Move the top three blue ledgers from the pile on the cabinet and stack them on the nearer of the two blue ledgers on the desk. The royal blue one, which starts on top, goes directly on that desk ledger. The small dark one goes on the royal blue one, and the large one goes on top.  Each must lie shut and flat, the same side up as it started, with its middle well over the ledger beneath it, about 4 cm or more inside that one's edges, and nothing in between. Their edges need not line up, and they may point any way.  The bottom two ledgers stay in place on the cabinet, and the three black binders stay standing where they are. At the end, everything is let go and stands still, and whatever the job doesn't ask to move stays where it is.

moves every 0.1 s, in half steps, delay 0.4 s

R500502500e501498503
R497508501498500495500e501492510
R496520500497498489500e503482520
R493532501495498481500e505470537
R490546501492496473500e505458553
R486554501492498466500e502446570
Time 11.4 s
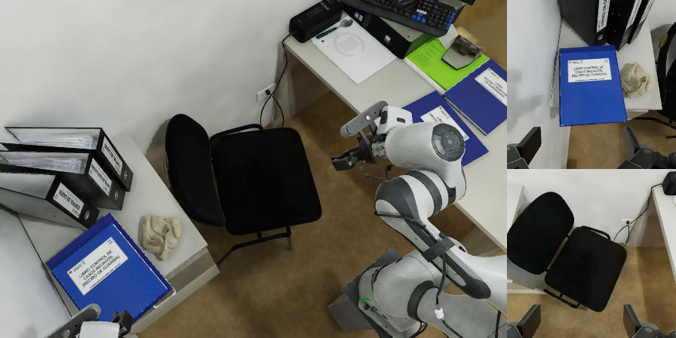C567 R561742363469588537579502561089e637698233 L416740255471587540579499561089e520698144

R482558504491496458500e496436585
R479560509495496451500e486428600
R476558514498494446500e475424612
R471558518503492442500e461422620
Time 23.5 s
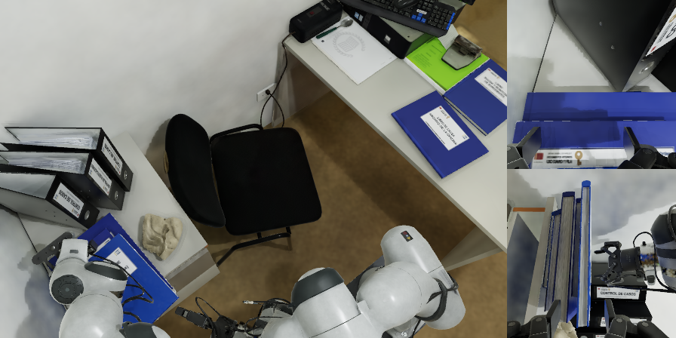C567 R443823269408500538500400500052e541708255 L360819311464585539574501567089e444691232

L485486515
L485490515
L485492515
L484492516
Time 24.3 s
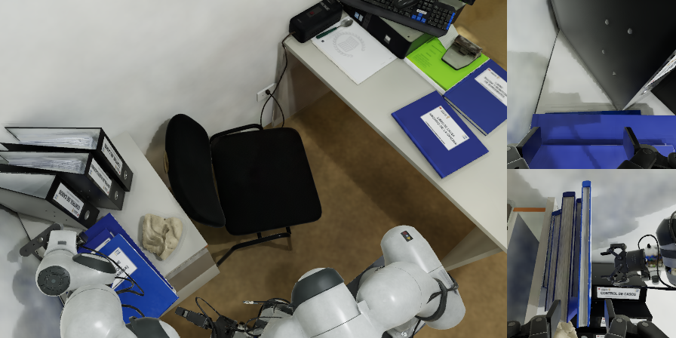C567 R443823269408501538499400500052e541708255 L355813315464584540574500568089e446691233

L498500503
L498498503
L498498503
hold
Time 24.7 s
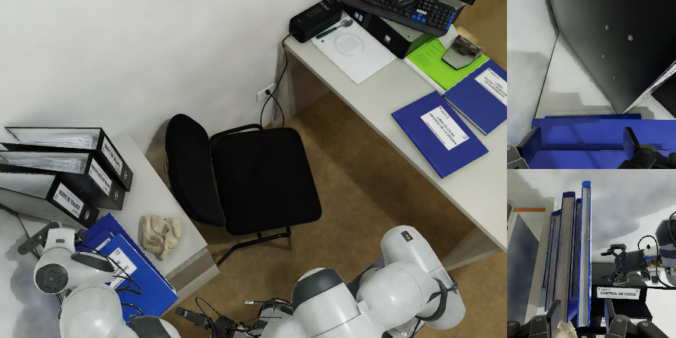C567 R443823269408501538499400500052e541708255 L354813316464584540574500568089e446692234

hold
hold
hold
hold
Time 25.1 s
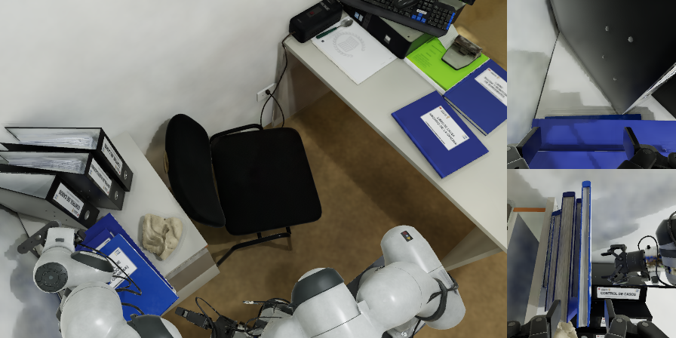C567 R443823269408501538499400500052e541708255 L353813316464585539573500568089e446692235

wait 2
R489500517500494500500
R477500533500488500500
R462500536500488500500
R455500532500490500500
R456502521500494500500
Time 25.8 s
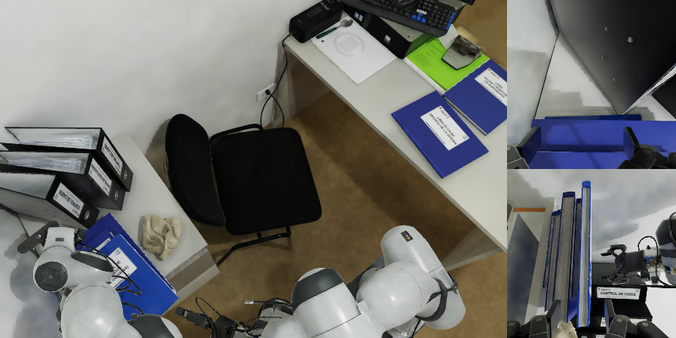C567 R443823269408501538499400500052e541708256 L353813316464585539573500568089e446692235

R462504506
R463506500
R465508501
R464510503503494499500
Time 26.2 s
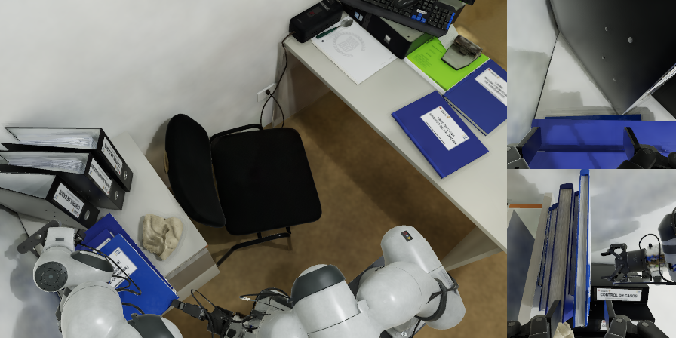C567 R439823275406500535500400500052e540708257 L353813316464585539573500568089e446692235

R465512506503494499500
R465514506
R465516506
R466516504
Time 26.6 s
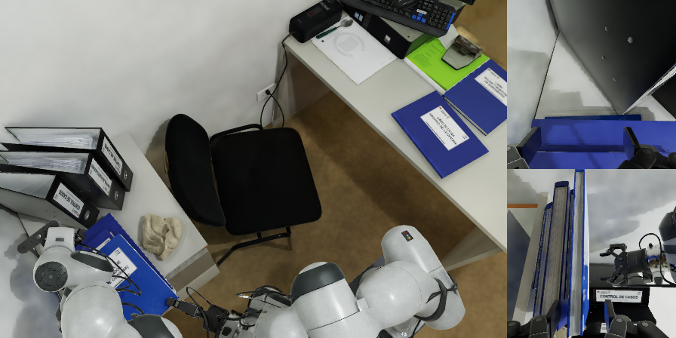C567 R436822276406500535500400501052e540708258 L353813316464585539573500568089e446692235

R471518502
R475520500505496498500
R479522500505496498500
R480522498505496498500
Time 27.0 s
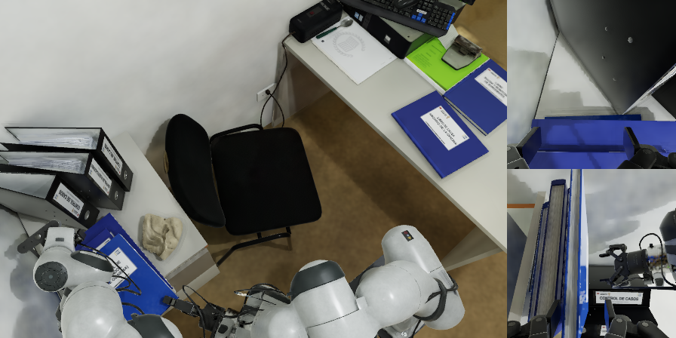C567 R433821277406501535500400502052e540708259 L353813316464585539573500568089e446692235

R482522499505496498500
R482522499505496498500
R484520500
R488516500
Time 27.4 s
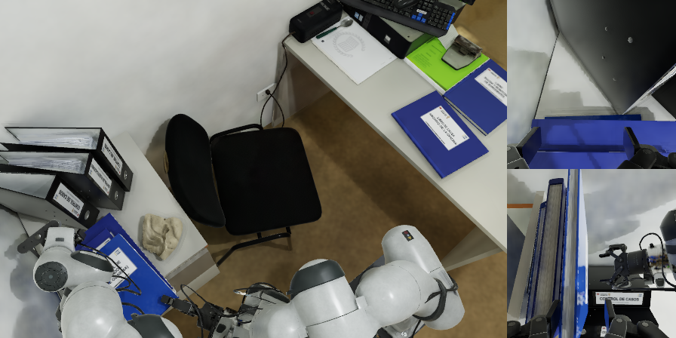C567 R432821277406501535500400502052e539708259 L353813316464585539573500568089e446692235

R493508496
R498502495
R501496494
R504492497
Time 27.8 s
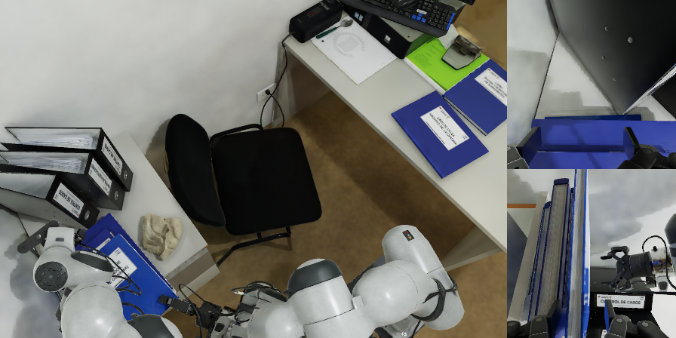C567 R431823277406501533499400500052e538710260 L353813316464585539573500568089e446692235

R504492500
R503492502
R503492502
R503492502
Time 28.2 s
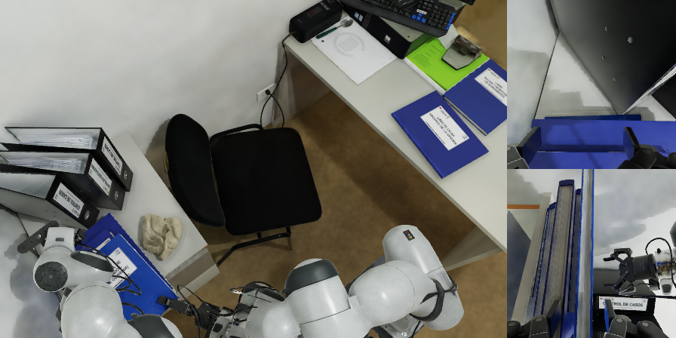C567 R430824277406501533499400500052e537711260 L353813316464585539573500568089e446692235

R503492502
R504494500
R504494500
R504494500
R504496500
R505496503
R505498503
R503500502
hold
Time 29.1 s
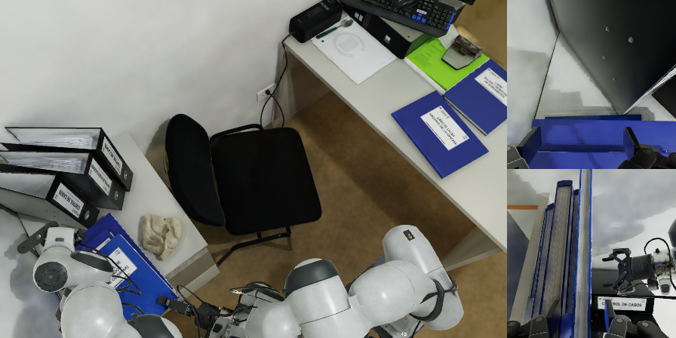C567 R429824277406500533500400500052e537711260 L353813316464585539573500568089e446692235

hold
hold
hold
R500500500500500500460
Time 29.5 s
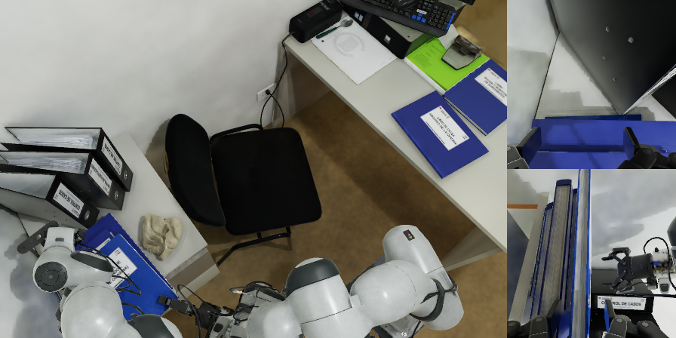C567 R430823277406501533499400500052e537711260 L353813316464585539573500568089e446692235

R500500500500500500460
R500500500500500500460
R500500500500500500463
R500500500500500500478
R498500499500500500483
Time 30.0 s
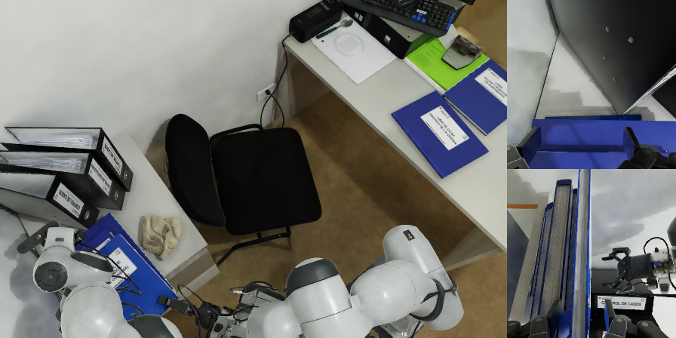C567 R430823277406501533499400500044e537711260 L353813316464585539573500568089e446692235

R498500499500500500483
R498500499500500500483
hold
hold
